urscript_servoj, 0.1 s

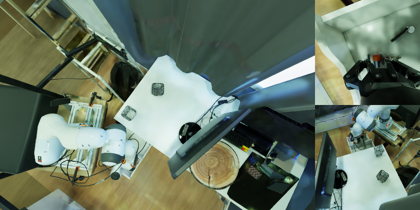R joints 9 81 -26 -117 101 144 -59, 239 -201 -222, -15 16 -98, 70 71 1, 41. Camera 543 128 1143, -2 16 -99, 99 13 0
servoj([0.1509, 1.4173, -0.4556, -2.0397, 1.7698, 2.5047, -1.0296])
rq_move(137)

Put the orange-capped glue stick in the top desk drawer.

servoj([0.1214, 1.4253, -0.4622, -1.9998, 1.7310, 2.5010, -0.9954])
rq_move(138)
